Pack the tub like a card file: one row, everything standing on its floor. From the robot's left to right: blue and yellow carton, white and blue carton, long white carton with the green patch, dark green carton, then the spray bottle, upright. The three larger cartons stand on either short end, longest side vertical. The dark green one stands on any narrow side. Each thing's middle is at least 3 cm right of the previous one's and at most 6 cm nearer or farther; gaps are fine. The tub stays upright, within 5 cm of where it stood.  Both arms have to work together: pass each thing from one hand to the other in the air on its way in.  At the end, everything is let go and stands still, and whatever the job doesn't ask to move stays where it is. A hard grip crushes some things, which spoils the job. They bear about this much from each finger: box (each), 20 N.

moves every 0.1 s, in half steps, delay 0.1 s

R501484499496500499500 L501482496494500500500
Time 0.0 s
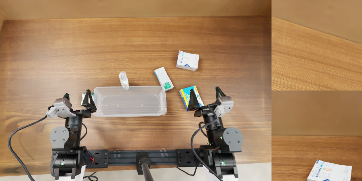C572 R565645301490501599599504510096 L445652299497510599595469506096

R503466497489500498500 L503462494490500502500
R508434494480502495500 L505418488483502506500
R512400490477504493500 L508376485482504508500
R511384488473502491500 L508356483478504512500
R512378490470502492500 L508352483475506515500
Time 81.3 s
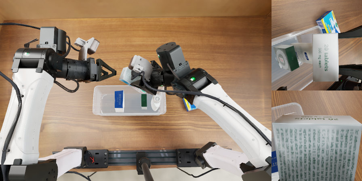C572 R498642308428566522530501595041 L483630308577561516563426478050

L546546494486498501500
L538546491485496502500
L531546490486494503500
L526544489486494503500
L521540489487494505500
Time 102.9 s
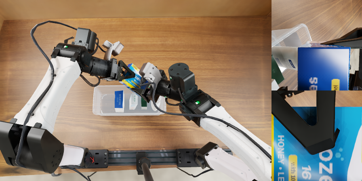C572 R501644308422547541546500589071 L497640310584555498552419472049

hold
hold
hold
hold
hold
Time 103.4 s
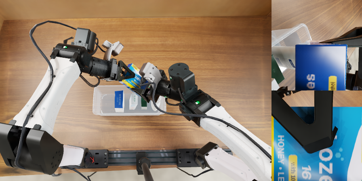C572 R501644308422547541546500589071 L497640310584555499552420472049

L500500500501500499473
L500500500501500499473
L500500500501500499486
hold
hold
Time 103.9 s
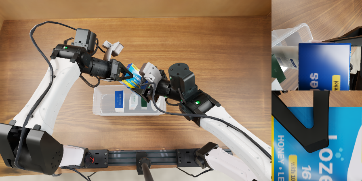C572 R501644308422547541546500589071 L496640310583555499553420472024

L503496500
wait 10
R499500499500500500525
R499500499500500500525
R501502499499500499513
hold
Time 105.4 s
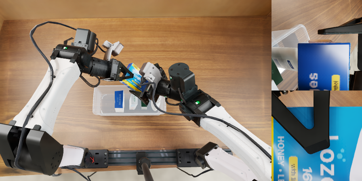C572 R501644308422547541547499589095 L497639310585553499551419472024

R510492495500500500500 L496504502
R518484492501500501500 L496504502
R526476486 L491506498500496508500
R532468483 L487508494501494514500
R537454480507498504500 L475510488504490525500
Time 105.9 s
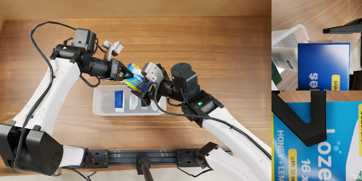C572 R504642307422547542548500588095 L496639310584554500552420471024

R540442480510498504500 L468516485505486537500
R552444482510500501500 L460522482506480546500
R561454483507504498500 L453526484507478552500
R569472490503508494500 L446530486505474554500
R569480495501510490500 L443534489507472555500
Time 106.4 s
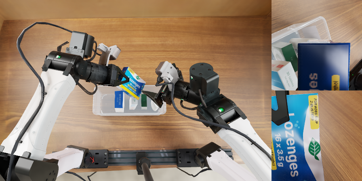C572 R516635304426549546554501584095 L491639305569572511571436472024

R571484502499514489500 L440534489507472558500
R574486505501516487500 L440532489507472558500
R574486505501516487500 L437530492508470559500
R574486505499516486500 L433530493508468559500
R567492507498514485500 L430528493510468560500
